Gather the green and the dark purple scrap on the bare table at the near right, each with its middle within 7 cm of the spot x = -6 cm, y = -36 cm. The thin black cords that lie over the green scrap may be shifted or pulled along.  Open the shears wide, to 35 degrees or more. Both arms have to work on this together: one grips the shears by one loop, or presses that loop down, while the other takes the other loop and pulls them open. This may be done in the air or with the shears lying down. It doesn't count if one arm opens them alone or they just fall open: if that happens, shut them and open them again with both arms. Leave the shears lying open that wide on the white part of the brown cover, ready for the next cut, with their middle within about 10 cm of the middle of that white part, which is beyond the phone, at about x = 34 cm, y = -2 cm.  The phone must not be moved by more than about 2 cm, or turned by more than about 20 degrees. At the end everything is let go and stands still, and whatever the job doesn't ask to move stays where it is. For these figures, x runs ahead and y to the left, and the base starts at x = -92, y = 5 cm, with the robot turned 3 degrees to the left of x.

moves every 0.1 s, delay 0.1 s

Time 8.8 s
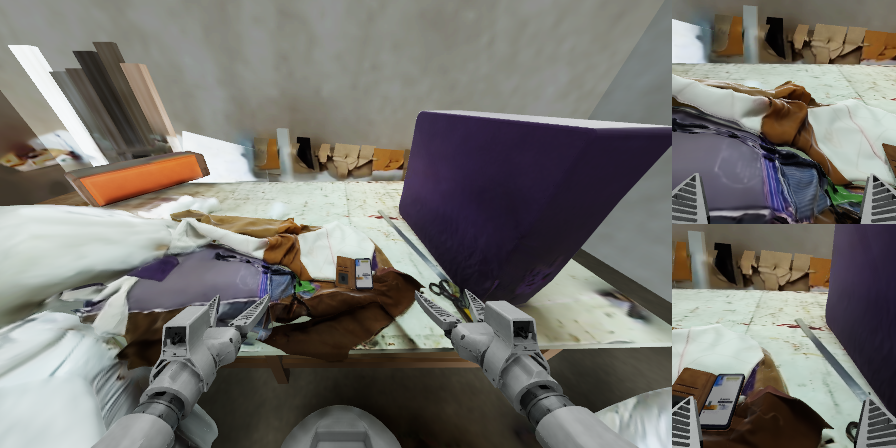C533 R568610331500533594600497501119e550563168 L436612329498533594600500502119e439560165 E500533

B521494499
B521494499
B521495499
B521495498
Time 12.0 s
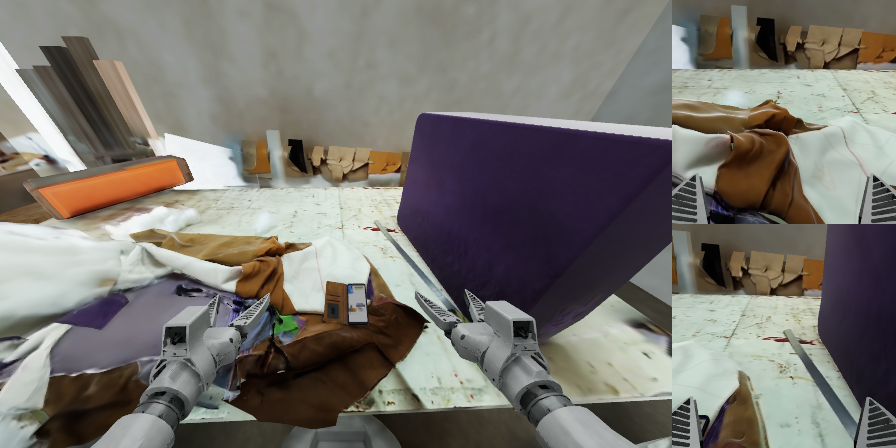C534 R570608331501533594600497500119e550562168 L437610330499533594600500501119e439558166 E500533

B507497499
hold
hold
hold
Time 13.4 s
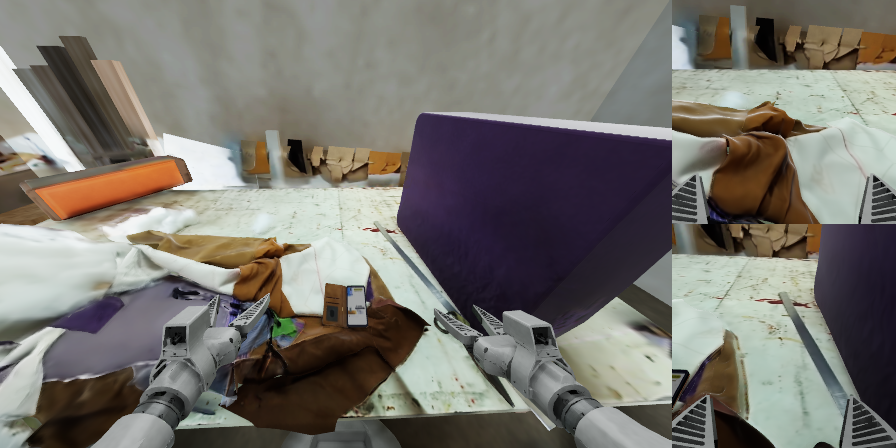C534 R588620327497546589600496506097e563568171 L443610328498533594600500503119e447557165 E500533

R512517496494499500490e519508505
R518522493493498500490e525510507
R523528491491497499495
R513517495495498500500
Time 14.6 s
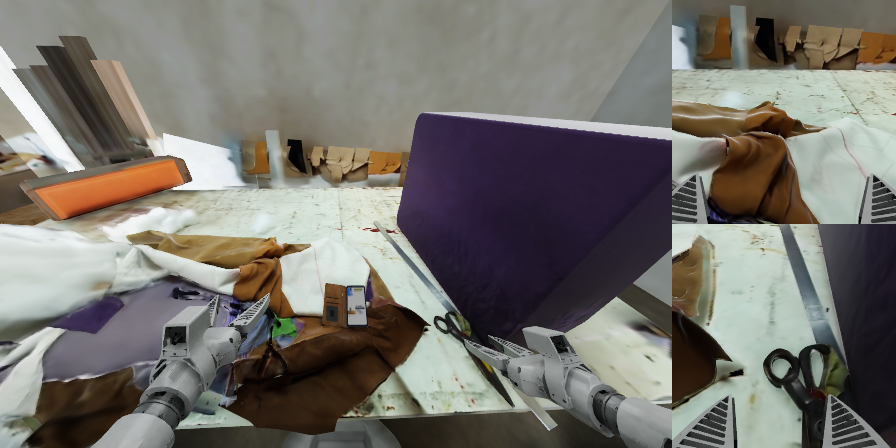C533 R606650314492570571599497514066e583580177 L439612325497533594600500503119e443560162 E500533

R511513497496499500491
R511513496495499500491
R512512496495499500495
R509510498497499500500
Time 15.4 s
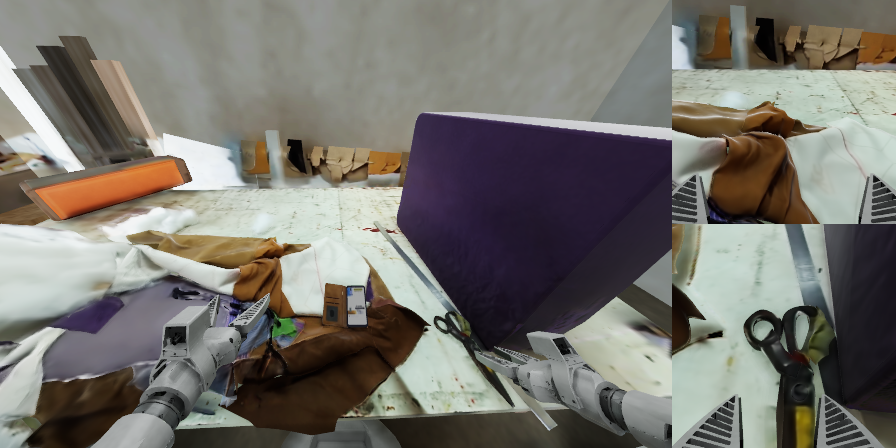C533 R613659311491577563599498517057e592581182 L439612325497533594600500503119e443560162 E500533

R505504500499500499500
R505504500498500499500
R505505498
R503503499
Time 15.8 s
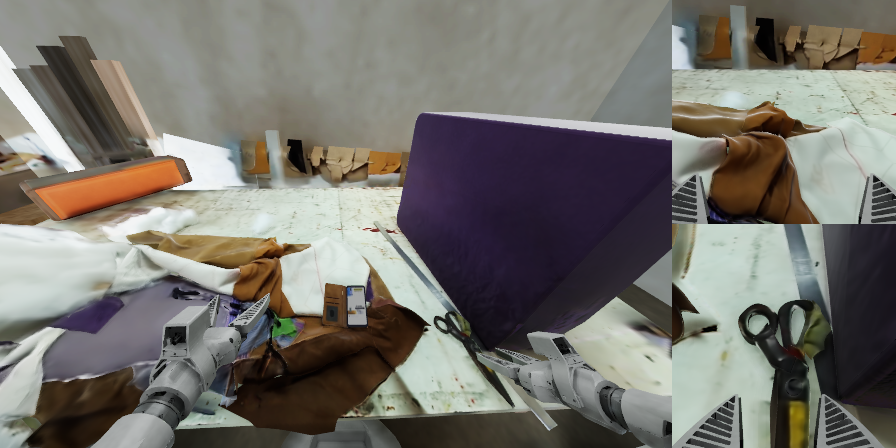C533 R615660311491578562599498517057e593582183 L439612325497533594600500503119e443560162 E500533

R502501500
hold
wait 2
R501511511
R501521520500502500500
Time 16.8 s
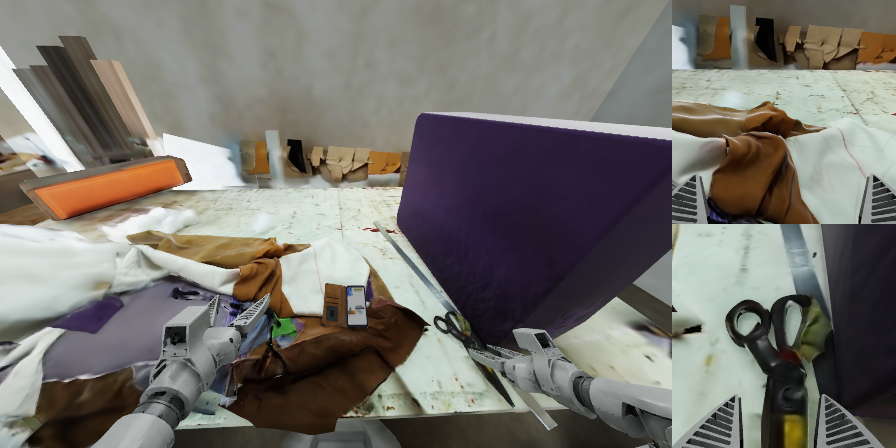C533 R615668317492579561599498515057e594587189 L439612325497533594600500503119e443560162 E500533

R502510512
R502506508
R501505507500501499500
R500506506
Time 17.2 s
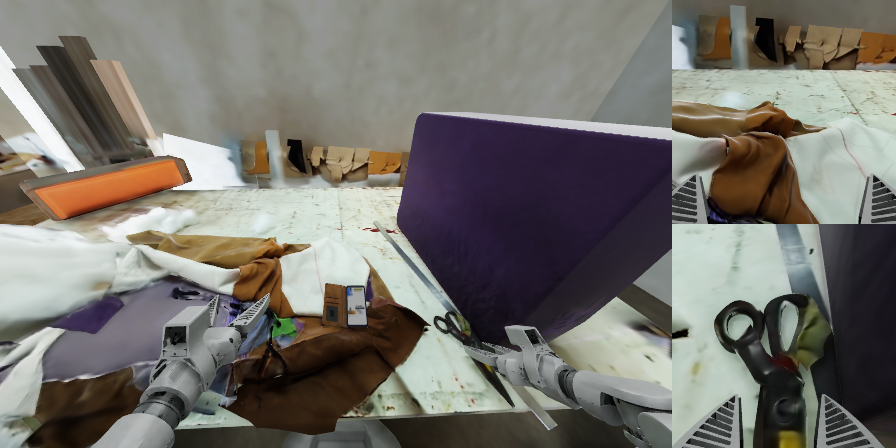C533 R616672321493578562599498513057e594590193 L439612325497533594600500503119e443560162 E500533

R500506505
R501506504
R501503502
R501503503
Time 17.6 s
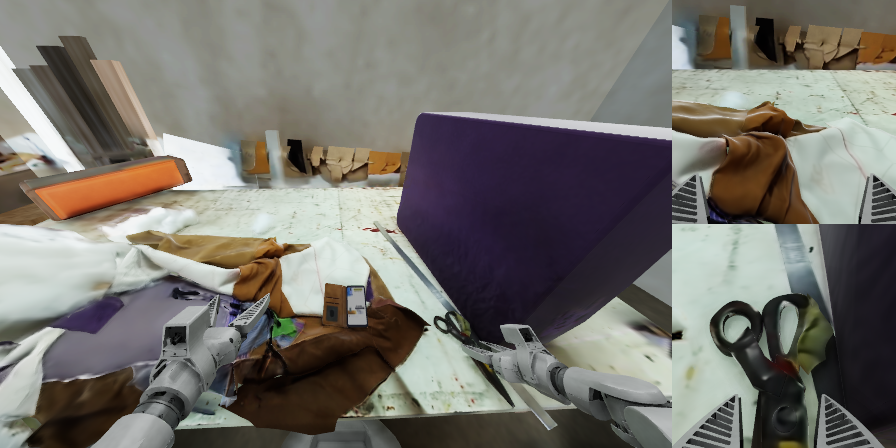C533 R616674323494579561599498513057e594591195 L439612325497533594600500503119e443560162 E500533

R501504504
R500504505
R500503504
R501501502500501500460
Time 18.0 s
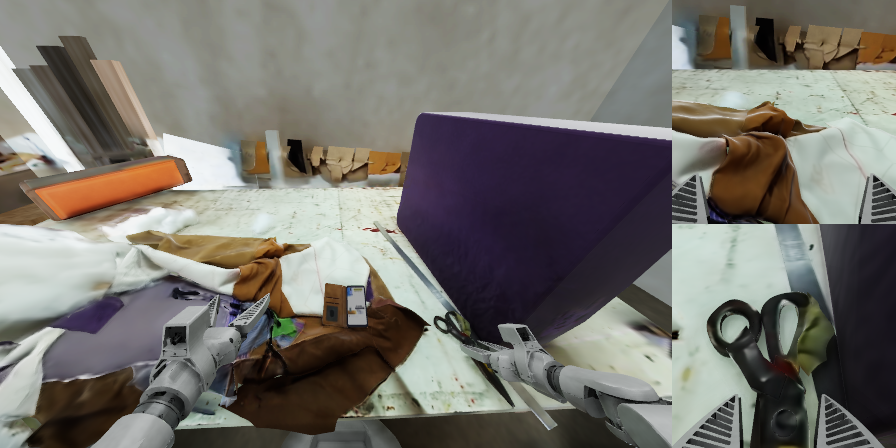C533 R616676324494579561599498513057e594592196 L439612325497533594600500503119e443560162 E500533

R501500501500501500460
R500500500500500500460
R500500499500500500460
R500500499500500500460
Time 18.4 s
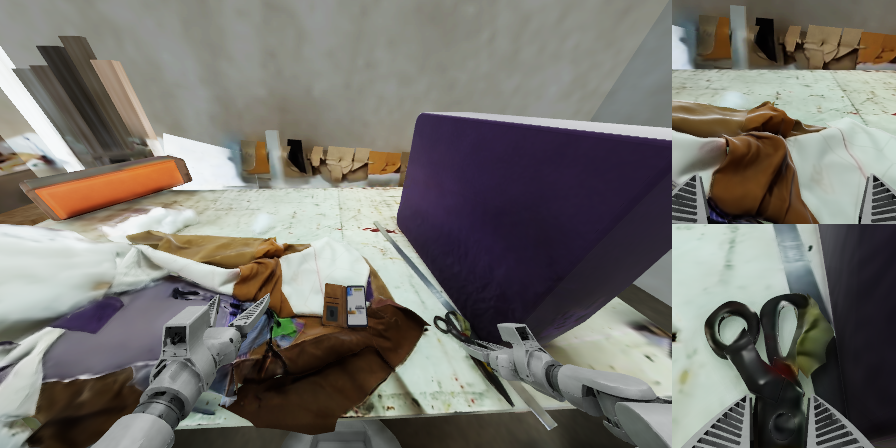C533 R616676325494579562599498512040e594592196 L439612325497533594600500503119e443560162 E500533

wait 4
R494487500 L499500508498501500489
R488473501 L499500516496502500489
R487474502 L501498517497503500495
R484476503501500501490 L502497517498503500490
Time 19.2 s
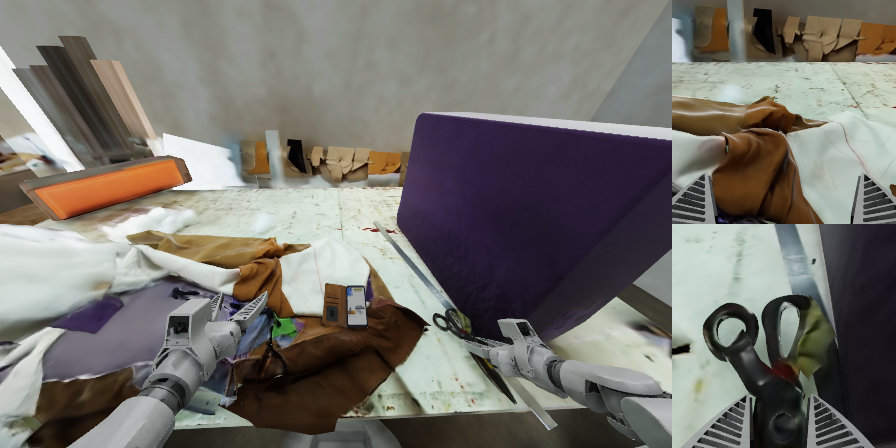C533 R614671325494579562599498512040e594592196 L438613327498537593600500502107e442565164 E500533

R481473505503500502490 L501498517497503500490
R479472506504500502490 L501496517497503500495
R478474507504501502490 L502496518498502501490
R475474509505501502490 L502496518498502501490e484529528
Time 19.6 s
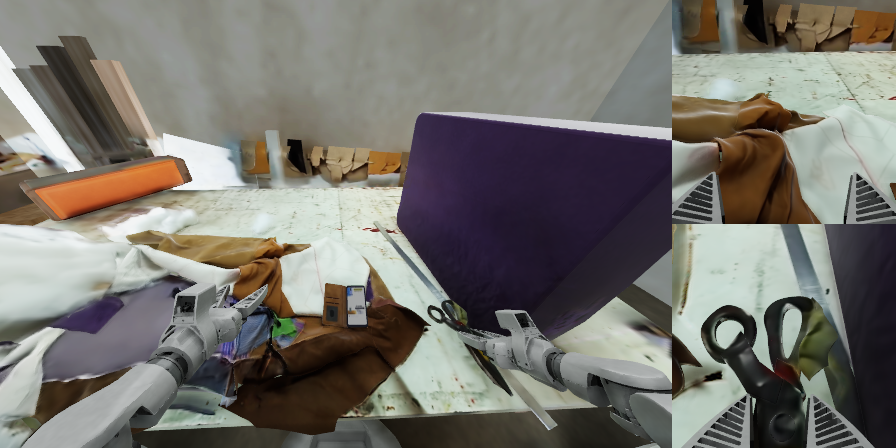C533 R606660327493576564599499512040e591593195 L438613334501542591600501498094e438578173 E500533

R474472512506500502490 L500497517498503500495e483529531
R480481509504500502490 L500496512
R478485511503500502490 L501497512498502500490
R472484515504500502490 L501500514497502500490
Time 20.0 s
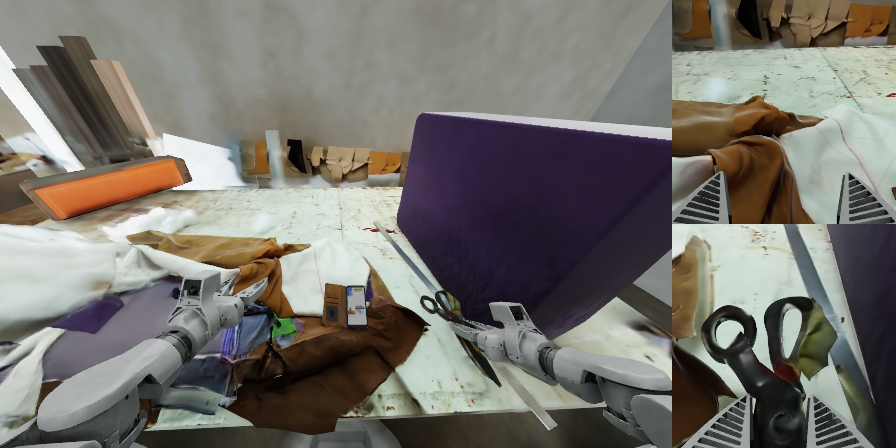C533 R598652329492572569599500511040e587594194 L437613339504544590600501495083e433587183 E500533

R466480519505499502490e493508508 L501497518497503501495
R478486513503500502490e499504506 L501497512
R478490514502499501490 L501497512498502500490
R472492518 L501500514497502500490
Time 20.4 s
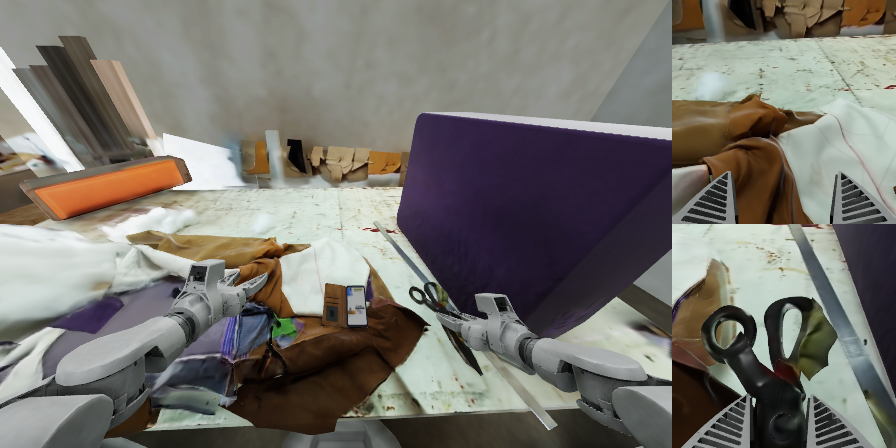C533 R588647334491570571599501511040e584597197 L437613344506548587600502493073e429595195 E500533

R466490522502499501490 L499499517497502500495e482512538
R478491517 L500498512e482503523
R478493517503499501490 L497499512498501501490
R472495520e496508517 L498501513497502501490
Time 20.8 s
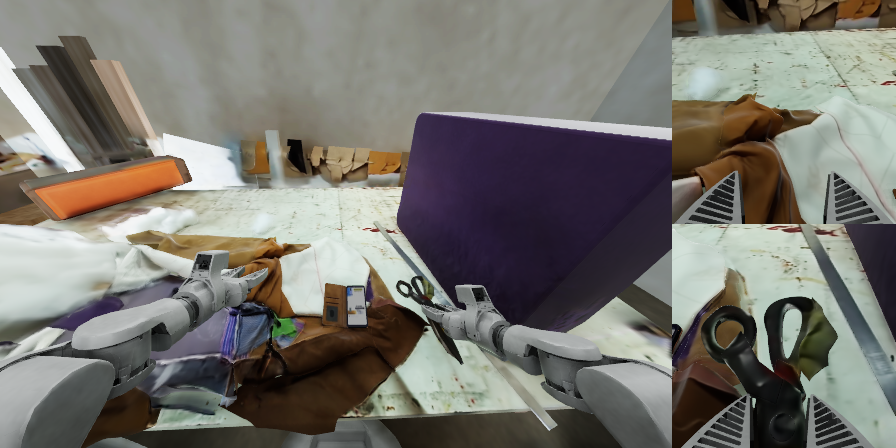C533 R579645339490569572599502512040e581601203 L437612348508551586600501491064e424599206 E500533

R469495523e495511522 L495500516496502502494
R479495517 L494500512497501502500e463484522
R478494517502499501490 L493499513498501503490e471486522
R472496519 L496499515497502502490
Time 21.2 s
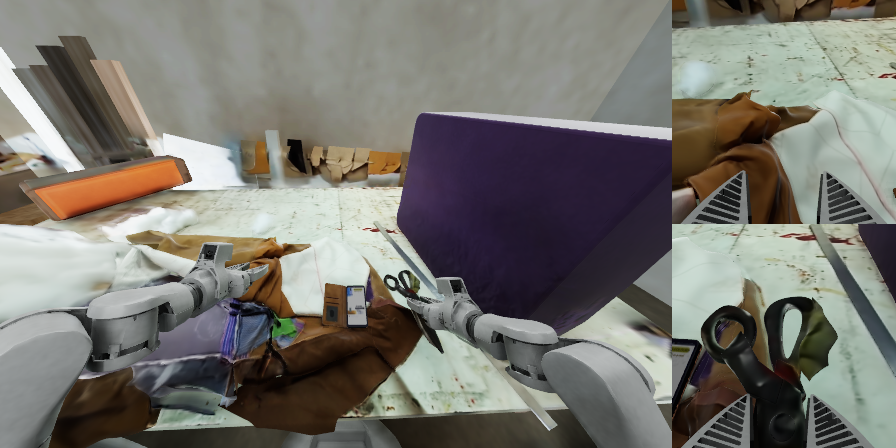C533 R567645346489568573599502513040e578605210 L437613353510555583599501488051e408593215 E500533

R469496522 L497498517497503501495
R482495517502500500490e497505515 L496498512e480486517
R481494518e500504514 L497499511498501501490e480484516
R473495520502500500490 L498500513497502501490
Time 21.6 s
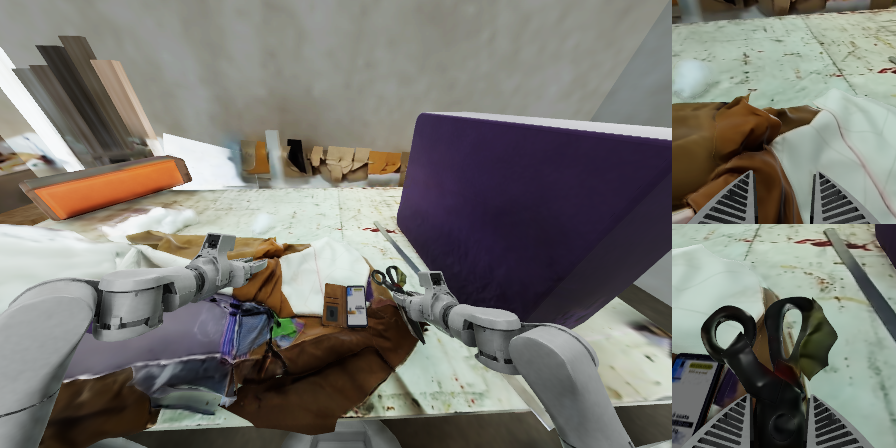C534 R557644352488567573599503513040e574607217 L437613358512558581599501485040e400589224 E500533

R466494523503499501490 L496498517497502501495
R479495517 L498498511e481480515
R481494518 L497498512498501501489e477472513
R474494521502500501490 L497501513497502501489
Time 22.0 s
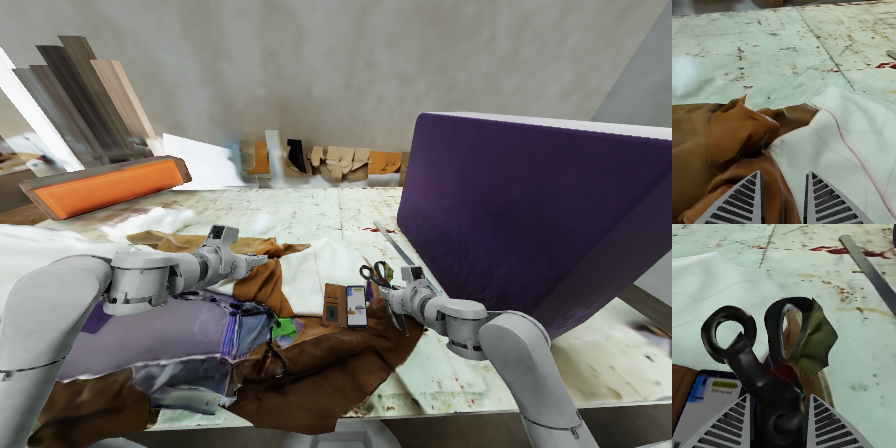C534 R547644358487566574599503514040e570609223 L437613363514561578598501482029e394583231 E500533

R468494523e493504523 L495499516497502501495
R481494518e501502518 L498497511e484473513
R480493519503500500490 L497497511498501501490e481466512
R473494520 L498501512497502501490
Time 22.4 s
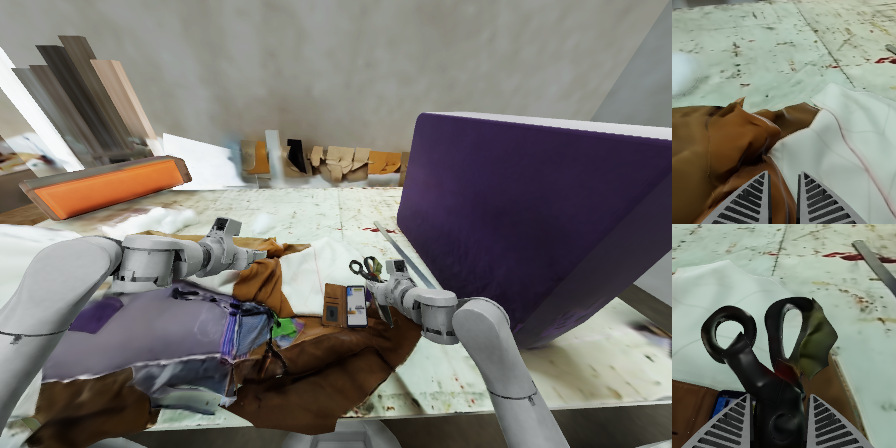C534 R537644363487565575599504515040e567610229 L436612368515563576598500480020e388575237 E500533

R468494523502499501490 L495498516497502502495
R480493519e496501518 L497496512e489469513
R480493518 L496495513498501501490e488464512
R473493520503500500490 L497500513497502501490
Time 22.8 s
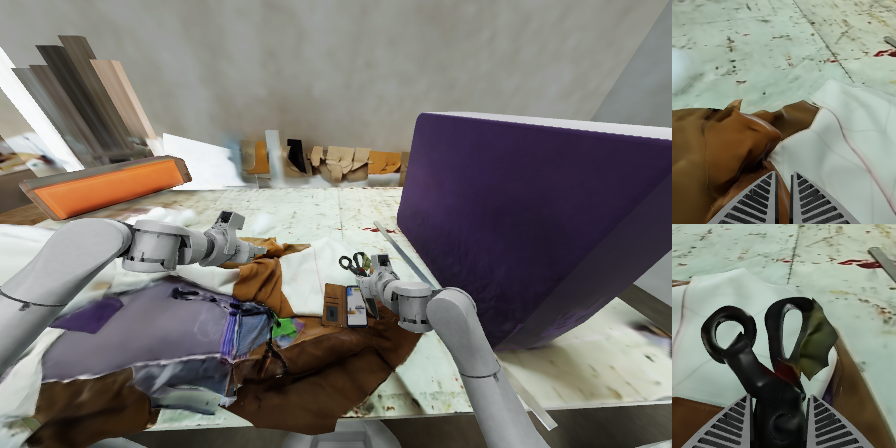C534 R527644370486564575599504515040e562611236 L436613372517567572597500477005e383563244 E500533

R466492523503499501490 L495496518498502501500
R480493518 L496494513e496477513
R480493518 L495494507e496480505
R474494521502500501490e491497520 L498498501
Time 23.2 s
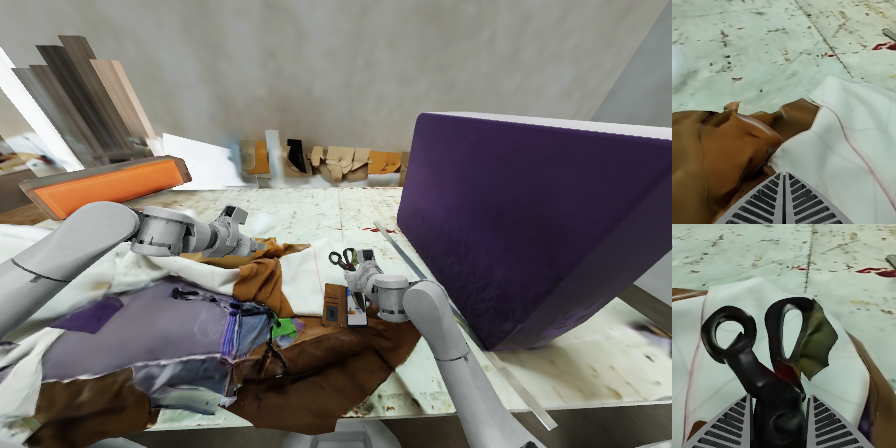C534 R516644376485563576599504516040e558610242 L435613377518569570597500475000e381555249 E500533

R466492524503500502490e489496522
R478492518
R478494517
R474498519502500500490
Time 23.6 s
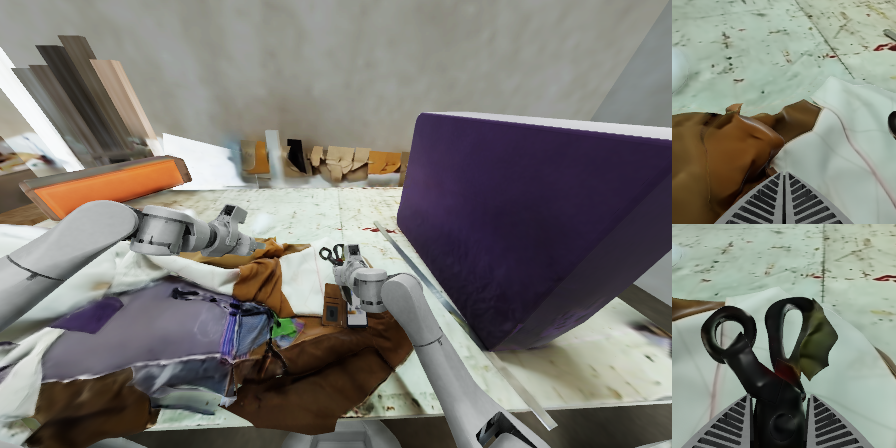C534 R506643382484562577599505517040e554609248 L435613377518569570597501475000e381553249 E500533

R466498521
R478496517
R478500515
R474507516502502500490
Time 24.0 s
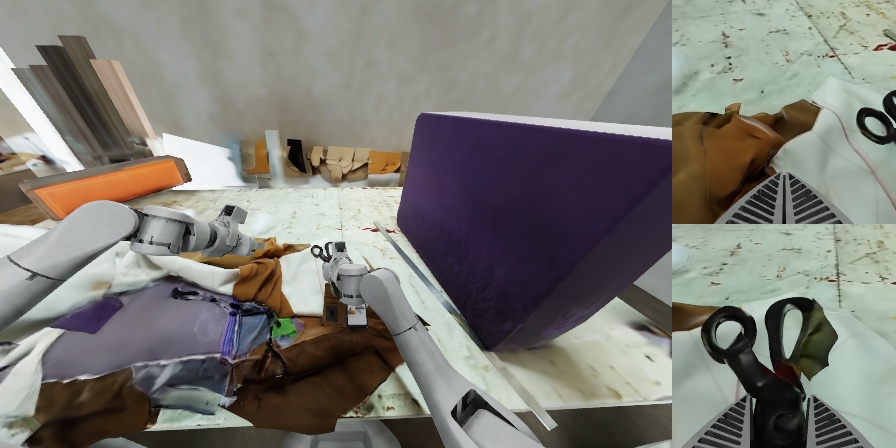C534 R496645388484561577598504517040e548607253 L435613377518569570597500475000e381553249 E500533

R472508514e478492505
R475509513501502501490e479492505
R475510510501502501490
R478509510
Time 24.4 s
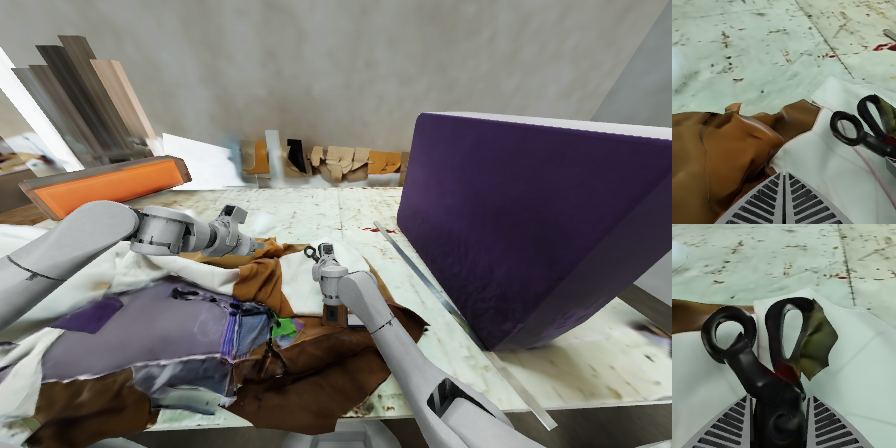C534 R486651392486561578599504514040e541605256 L435613377518569570597500475000e381553249 E500533

R484506510501502501490
R490500507
R492500505
R495503505
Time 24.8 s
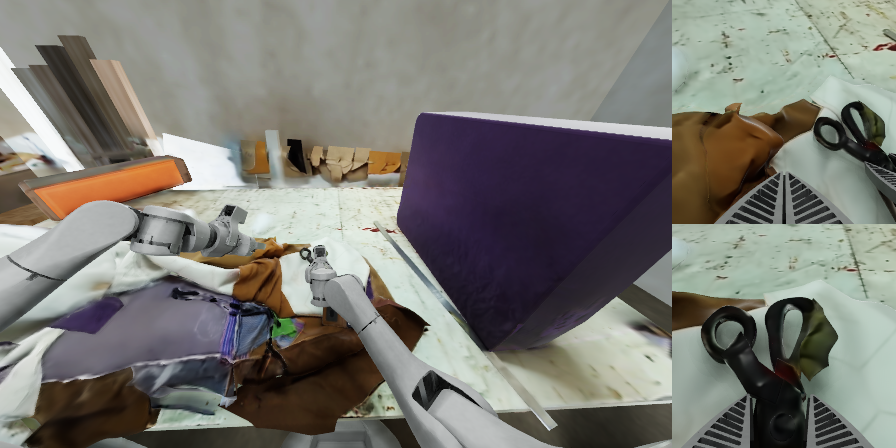C534 R481655394487561578599505512040e538603257 L435613377518569570597500475000e381553249 E500533

R495504505
R495501505
R496498504
R497498503
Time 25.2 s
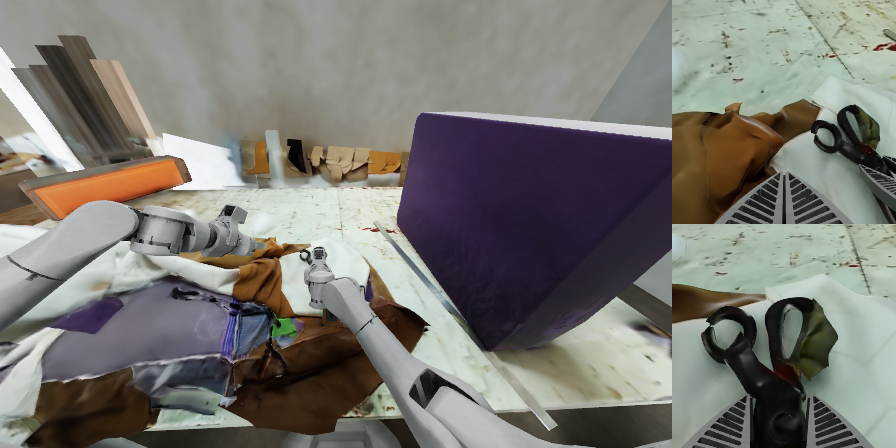C534 R480659394488561578599505512040e537602258 L435613377518569570597500475000e381553249 E500533

R497499503
R498500503e505501504
R498501502e506501505
R501503503
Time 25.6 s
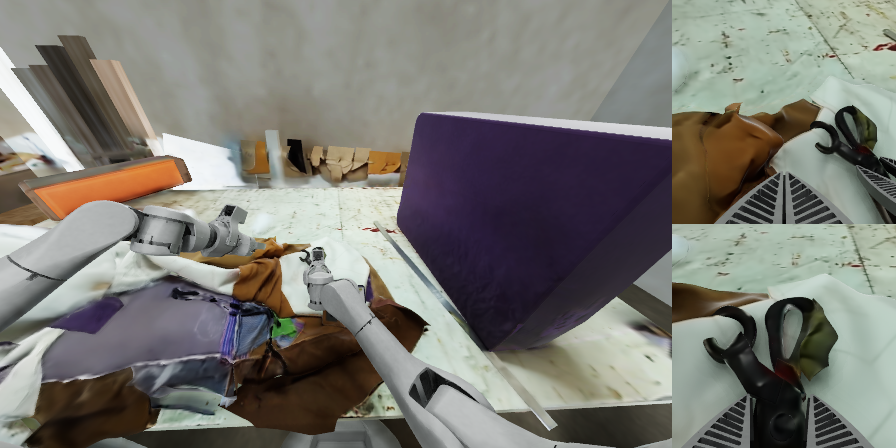C534 R479659395487560579599505512040e538603258 L435613377518569570597500475000e381553249 E500533

R501502502
hold
hold
hold
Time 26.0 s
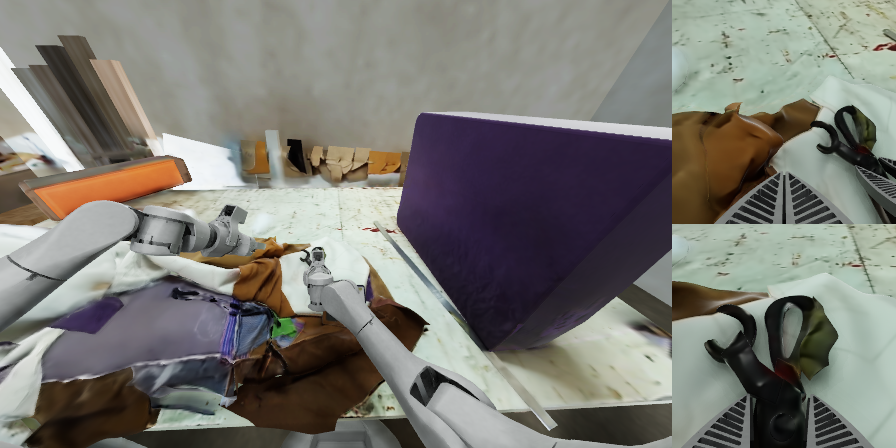C534 R479660395487560579599505512040e538603259 L435613377518569570597500475000e381553249 E500533

hold
R501499501501500499525
R501499501501500499525
R501499501500500500524
R500498501500500500505
hold
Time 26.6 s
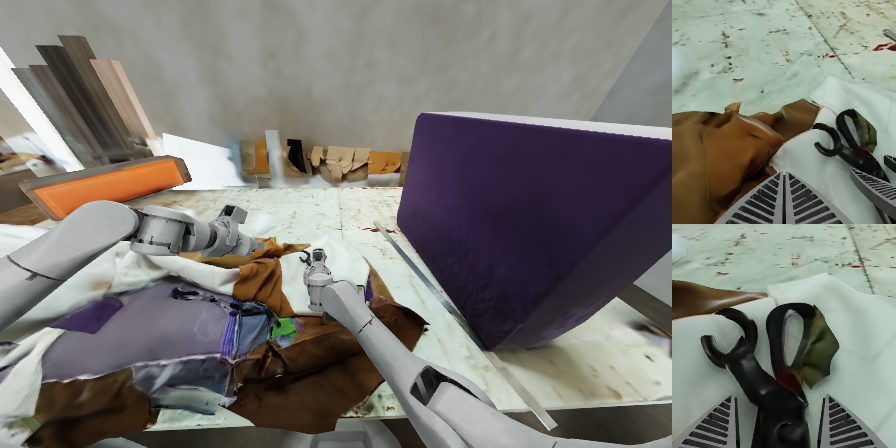C534 R479660395487560579599505512062e539603259 L435613377518569570597500475000e381553249 E500533

hold
hold
R500487497
R501475495
R502474501497495499496
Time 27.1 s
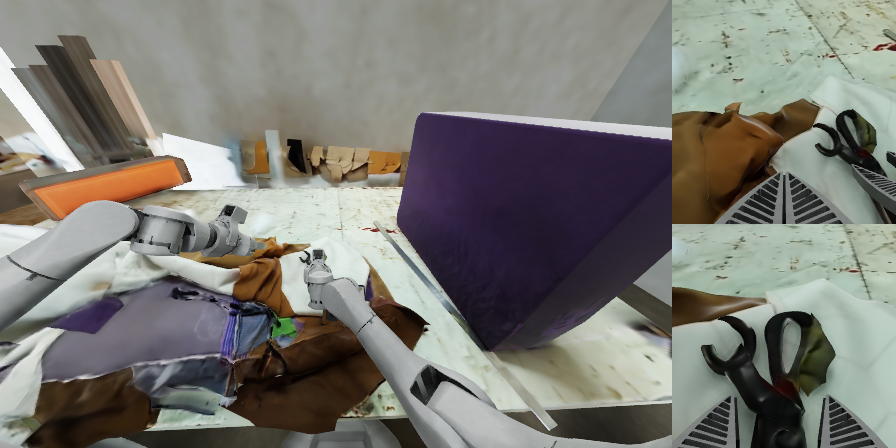C534 R480656395488560579599504512063e539602260 L435613377518569570597500475000e381553249 E500533

R504480508494491496500
R509478519493488494490
R508477524493486494493
R511477526493486494491
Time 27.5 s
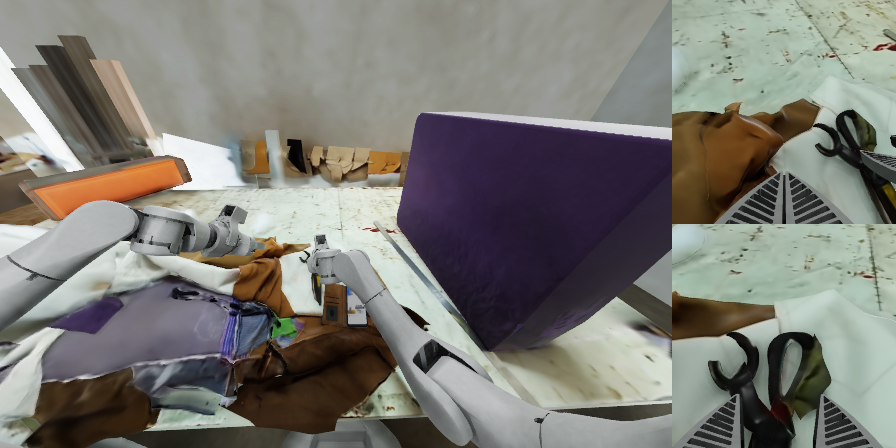C534 R481650397482566573597501522055e540600268 L435613377518569570597500475000e381553249 E500533

R512477527493486494494
R509483518496492496500
R507490510
hold
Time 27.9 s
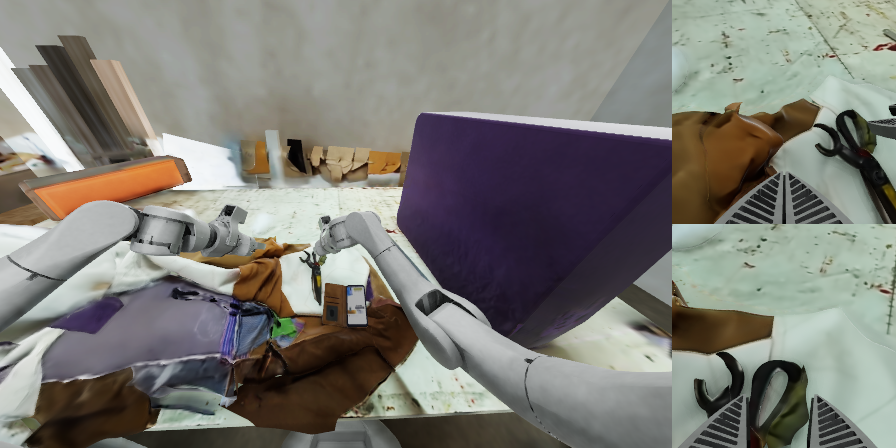C534 R485642407476574563592497538045e544590287 L435613377518569570597500475000e381553249 E500533

R499501499
R499501499
R498501498
hold
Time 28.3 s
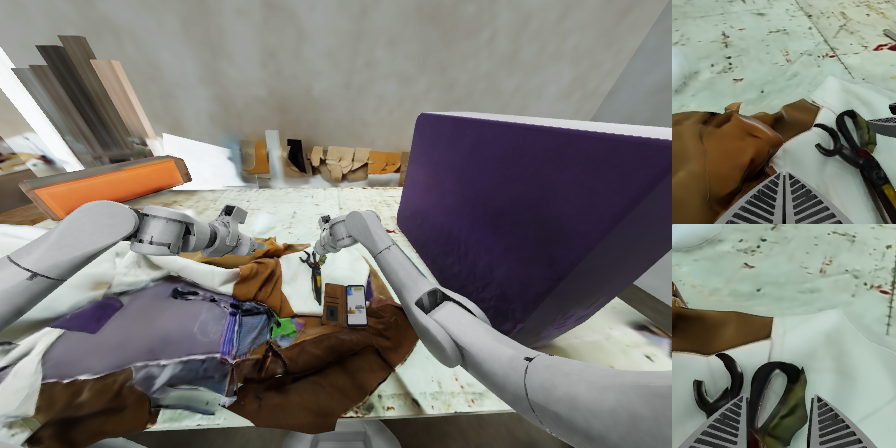C534 R485642407476574563592497539045e544590288 L435613377518569570597500475000e381553250 E500533

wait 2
R501508503 L512507506498502500500
R501515507499501500500 L523514512497503501500
R504515511 L522504520500503501500
R504514512500502499500 L524500523501503500500
R504515513 L526507521499504501500
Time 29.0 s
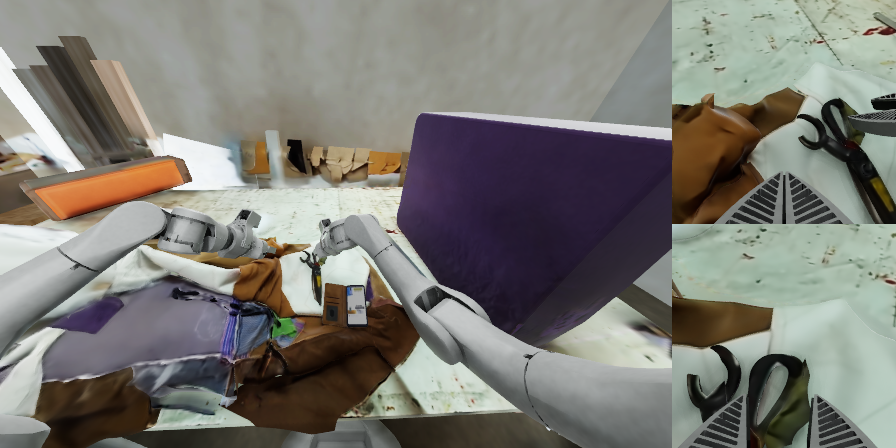C533 R485648408476575561592498538045e544589289 L444621380520573566596500471000e383554259 E500533

R503514512499501500500e503493509 L525506519499504501500
R502511512e503493509 L524507521500504501500e512504529
R503509513 L524514521499504501500e513502530
R501507510501501499500 L520509523499503500500
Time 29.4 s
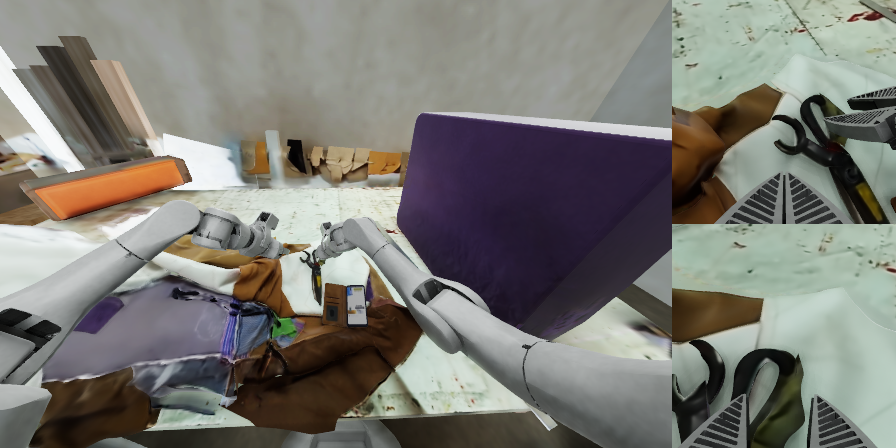C533 R486654411477576560593499537045e545587291 L452627385522575562594500466000e387558269 E500533

R501506510 L518511523
R498504509 L517518522
R499502507 L514515516
R499501507 L511514517
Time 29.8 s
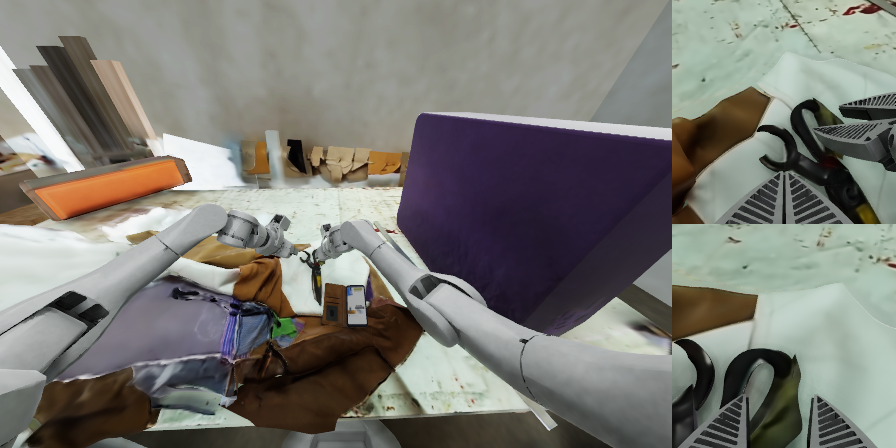C533 R486658414478577560593498537045e543585293 L459635393523577560593500464000e393561279 E500533

R498502507 L509517518e509501513
R498502508 L509517516e509501512
R499500506 L503504514
R499498504501500500460 L504505510
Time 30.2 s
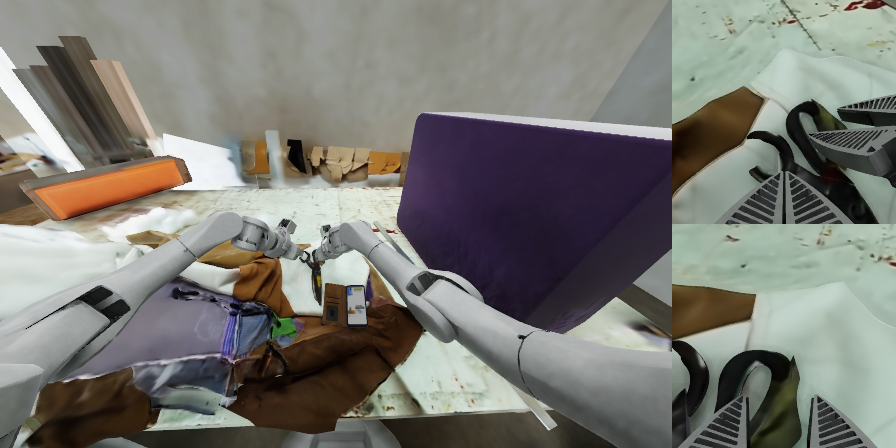C533 R485660415478577560593498536045e542583294 L463643399524576560593500464000e397563284 E500533

R499497503501500500460 L505507510
R500498503501500500465 L505508509
R501498503501500500465 L504505508
R501498503501500500465 L503504507
